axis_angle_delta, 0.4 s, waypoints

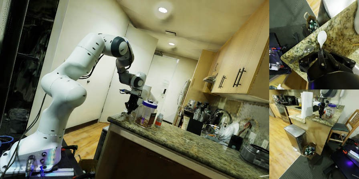R 612 188 22, -1 0 -100, 99 -12 -1, 9. Camera -218 -674 328, 68 73 -9, 71 -63 30

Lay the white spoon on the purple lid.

position: -6.3 -0.3 11.7; rotation: -0.01 -0.02 1.00 9.3; gripper: 0.0
